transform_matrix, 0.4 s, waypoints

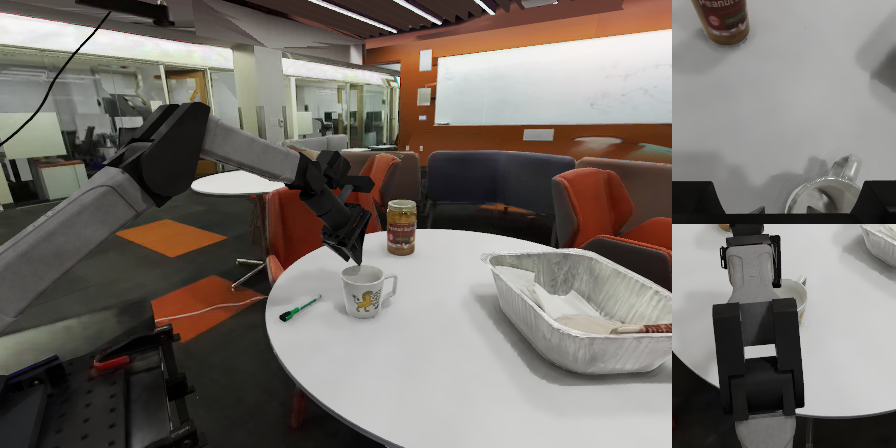R 600 164 106, 66 4 -75, 16 -98 8, 36. Camera 204 -413 419, 50 81 -31, 84 -53 -3
matrix: 0.736 0.156 0.658 0.600 0.171 -0.984 0.042 0.164 0.655 0.082 -0.751 0.106; gripper: 0.036

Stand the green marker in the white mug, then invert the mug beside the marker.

matrix: 0.778 0.179 0.602 0.591 0.202 -0.979 0.031 0.159 0.595 0.097 -0.798 0.076
